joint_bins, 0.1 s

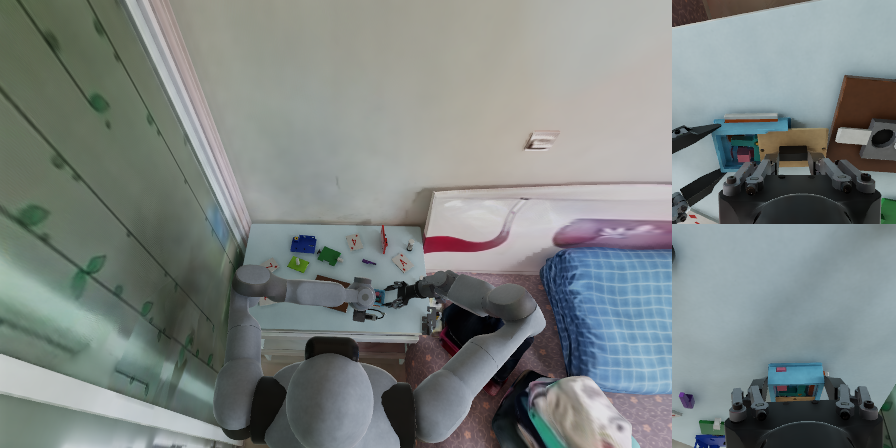R joints 30 44 -113 79 -113 -20 32, 475 -175 21, 9 70 -70, -99 13 0, 63. L joints -14 -78 75 -90 45 -4 67, 486 -88 35, 42 -5 -91, 14 99 0, 32. Camera -103 -24 1396, 56 3 -83, 3 -100 -2

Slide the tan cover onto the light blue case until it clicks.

128 128 128 128 128 128 128 139 128 126 128 129 128 128 128 47
